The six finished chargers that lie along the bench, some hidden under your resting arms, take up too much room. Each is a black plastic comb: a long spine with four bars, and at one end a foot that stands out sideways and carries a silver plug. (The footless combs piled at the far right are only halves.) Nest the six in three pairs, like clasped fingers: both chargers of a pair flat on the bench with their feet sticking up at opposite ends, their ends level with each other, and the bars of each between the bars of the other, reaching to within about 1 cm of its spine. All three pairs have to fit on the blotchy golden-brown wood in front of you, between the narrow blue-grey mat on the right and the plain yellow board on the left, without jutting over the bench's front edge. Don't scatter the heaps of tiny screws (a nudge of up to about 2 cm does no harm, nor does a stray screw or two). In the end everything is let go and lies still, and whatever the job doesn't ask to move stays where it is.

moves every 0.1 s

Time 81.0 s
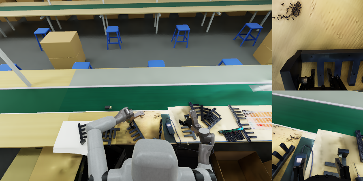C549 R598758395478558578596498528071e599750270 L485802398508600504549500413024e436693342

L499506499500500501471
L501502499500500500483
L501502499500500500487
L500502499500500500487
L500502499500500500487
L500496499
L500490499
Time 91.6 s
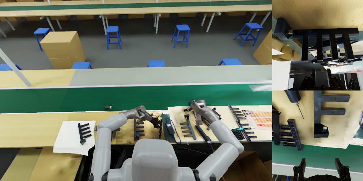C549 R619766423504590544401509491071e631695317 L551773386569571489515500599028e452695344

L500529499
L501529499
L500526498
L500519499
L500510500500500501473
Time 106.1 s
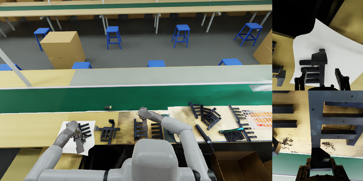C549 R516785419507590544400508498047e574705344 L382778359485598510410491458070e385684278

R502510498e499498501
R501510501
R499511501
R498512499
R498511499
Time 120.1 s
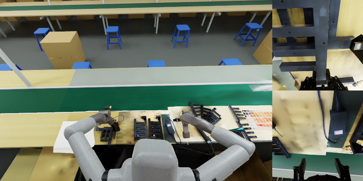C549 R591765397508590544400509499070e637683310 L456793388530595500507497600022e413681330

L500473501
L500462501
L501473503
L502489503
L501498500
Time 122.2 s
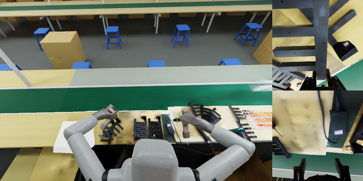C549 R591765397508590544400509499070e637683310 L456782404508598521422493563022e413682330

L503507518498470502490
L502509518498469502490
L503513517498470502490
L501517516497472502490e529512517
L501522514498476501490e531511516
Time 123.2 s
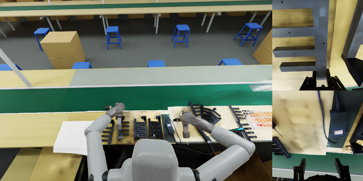C549 R591765397508590544400509499070e637683310 L457800415491599514400491498022e434699340

L498511499
L499505499
hold
hold
hold
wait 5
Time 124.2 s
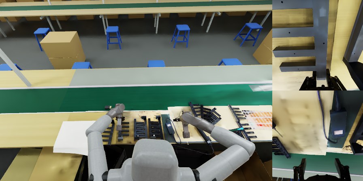C549 R591765397508590544400509499070e637683310 L457802415491599514400491498022e435700340

L499500500500500500514
L499501500500500500512
L500501500500500500510
hold
L500493500
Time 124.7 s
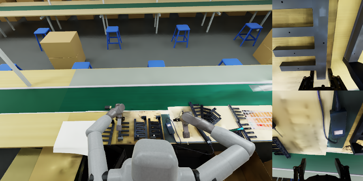C549 R591765397508590544400509499070e637683310 L456802415490599514400490498033e434700340

L500485500
L501471501
L501462502
L495456501502502498500
L490455498502502496500
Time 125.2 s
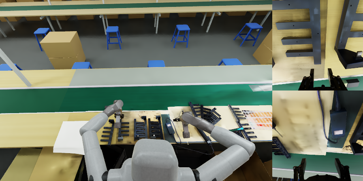C549 R591765397508590544400509499070e637683310 L456789415491599514400491499033e428693339

L478461494503503494519
L471467492504504492519
L466480489504504492530e461483473
L468488490504504492521e468487474
L472495490503503494512
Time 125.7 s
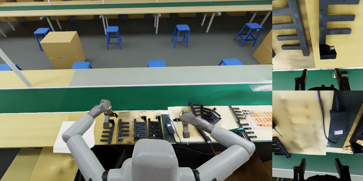C549 R591765397508590544400509499070e637683310 L441776410506598521400505506069e409685327

L477498492502502495500
L490499495501501497500
L497500498
L502500500
hold
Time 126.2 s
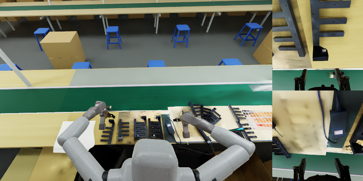C549 R591765397508590544400509499070e637683310 L436775409509597522401508507070e405685324

hold
hold
L501510500
L502522500
L502532498
L501536498
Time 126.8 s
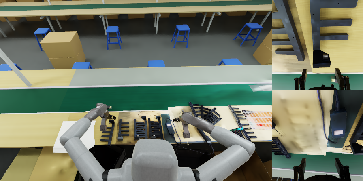C549 R591765397508590544400509499070e637683310 L437782409510597523401509507070e406688325

L501530497
L501522497
L500512499499500500460
L499506499499500500460
L499501499500500500470
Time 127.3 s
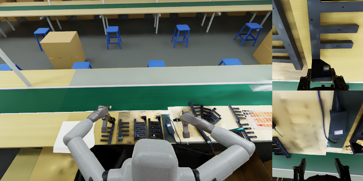C549 R591765397508590544400509499070e637683310 L438791409510597522401509507046e409691327

L499501499500500500482e501495501
L500501499500500500482e501495502
L500501499500501500482
hold
hold
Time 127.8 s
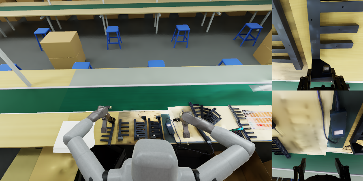C549 R591765397508590544400509499070e637683310 L438791409510597522401509508046e409690327

L500495499
L500489499
L500473501
L500460503
L501470505
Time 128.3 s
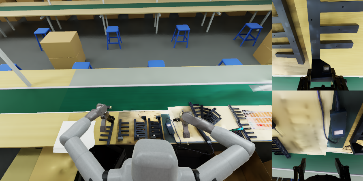C549 R591765397508590544400509499070e637683310 L437782408510597521401509508046e407686325

L501487505
L501497502
L501498502
L501498502
L501498502
L501498502
L500498501
hold
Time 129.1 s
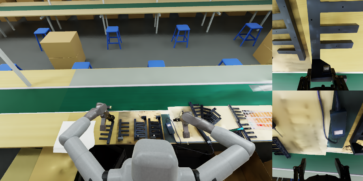C549 R591765397508590544400509499070e637683310 L437780409510597522401509508046e406685325

hold
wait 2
L504487501
L508473503500499500490
L523464510500498500490
L536463514500498500490
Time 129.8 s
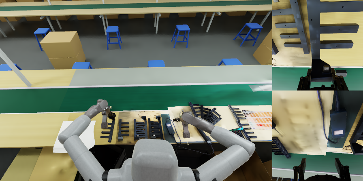C549 R591765397508590544400509499070e637683310 L443771410510597521401509504046e409682326

L552473519501498500490
L557483522501497501490
L559497520501497501490
L555505520501497500490
L545515515500498500490
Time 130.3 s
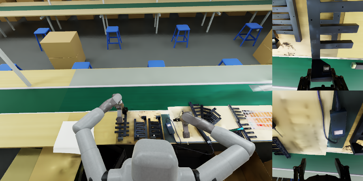C549 R591765397508590544400509499070e637683310 L471766420509597523400509499046e424680337

L537520512500498500490
L522523507
L512523503
L503514502
L501506500
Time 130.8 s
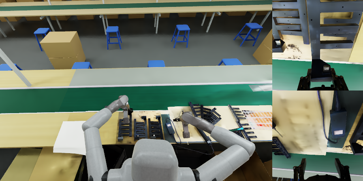C549 R591765397508590544400509499070e637683310 L479775422508597523400509497046e434686342

hold
hold
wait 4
L500509498500499501490
L500518497
L501524495
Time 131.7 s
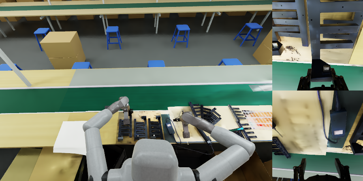C549 R591765397508590544400509499070e637683310 L479779422507597523400508497046e434687342

L501524495
L500517493
L500510491
L500505492
L499505494
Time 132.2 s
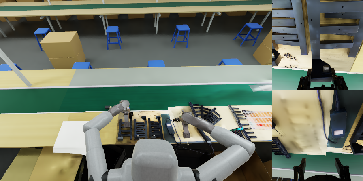C549 R591765397508590544400509499070e637683310 L480785419507597523400508496046e433690341

L499507496
L499509498
L499512499
L498513500
L497511500
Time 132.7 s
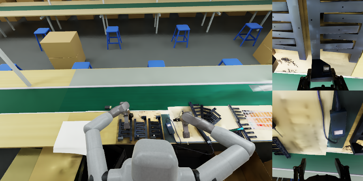C549 R591765397508590544400509499070e637683310 L479790418507597523400508497046e434692341

L497509500
L498505501
L499502500
hold
hold
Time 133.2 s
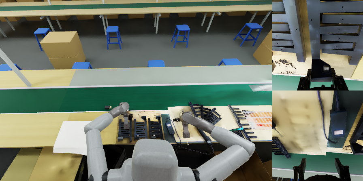C549 R591765397508590544400509499070e637683310 L479792418507597523400508496046e434693341

L500501500500500500515
L500501500500500500515
L500501500500500500512
hold
L500493500
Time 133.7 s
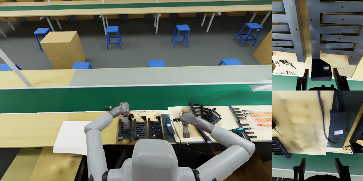C549 R591765397508590544400509499070e637683310 L479792418507597523400508496060e434694341

L500486500
L500465501
L501448501
L502439504501500499510
L502440503501501499510
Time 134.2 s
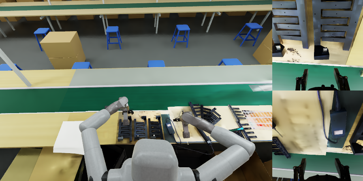C549 R591765397508590544400509499070e637683310 L478775418507597522400508496063e430685340

L501463503501501500507
L501485503
hold
hold
hold
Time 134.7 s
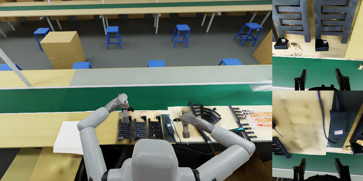C549 R591765397508590544400509499070e637683310 L479766418507597523400508497070e429680340

hold
hold
hold
hold
hold
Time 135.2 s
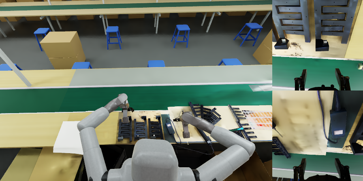C549 R591765397508590544400509499070e637683310 L479766418507597523400508497070e429680340

hold
hold
hold
hold
hold
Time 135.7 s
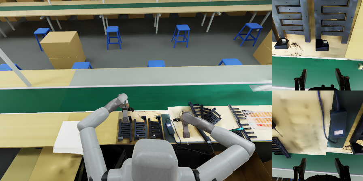C549 R591765397508590544400509499070e637683310 L479766418507597523400508497070e429680340

done
